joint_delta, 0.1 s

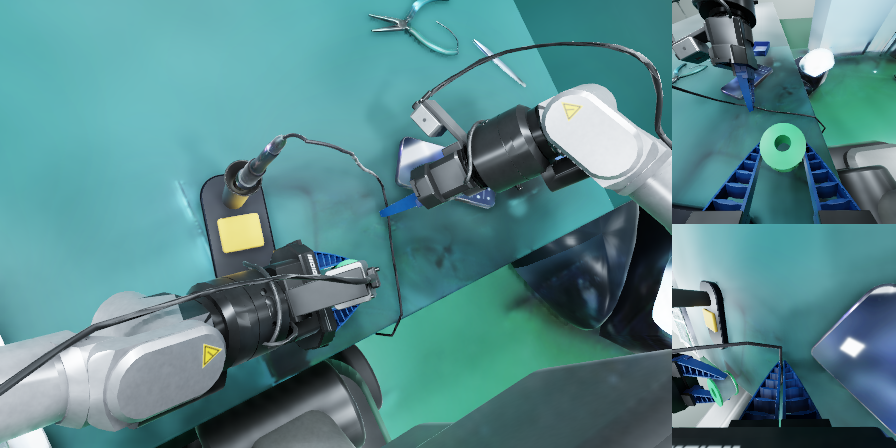R joints 0 -56 14 -99 94 -67 94, 238 -235 16, 1 57 -82, 0 -82 -57, 3. L joints -59 38 -101 -104 -73 1 -28, 175 -120 54, -10 -86 -50, -99 11 0, 48. Camera 208 110 726, 6 -35 -94, -41 -86 29

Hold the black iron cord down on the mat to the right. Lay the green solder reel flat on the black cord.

R500500500500500500500497 L466474466513474532446457
